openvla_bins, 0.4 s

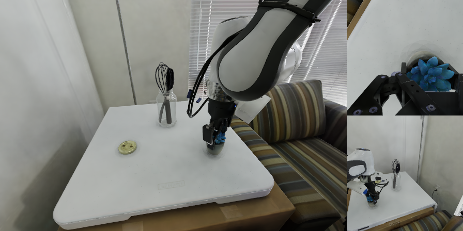R 144 90 482, 5 86 51, -71 39 -59, 61. Camera 373, -3 -86 -50

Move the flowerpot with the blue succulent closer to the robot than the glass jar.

128 132 130 128 128 128 61
